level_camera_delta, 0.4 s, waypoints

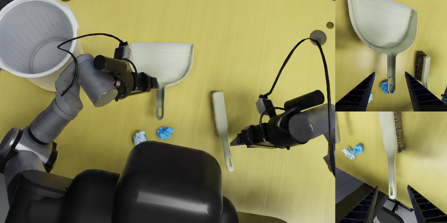R 215 1172 133, -48 87 -2, 87 48 -4, 61. L -59 1169 303, 42 89 20, 89 -44 8, 64. Camera 1300, 0 98 19, 100 0 0

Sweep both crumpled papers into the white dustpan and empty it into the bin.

R466561501500500501485 L538571500499500499488
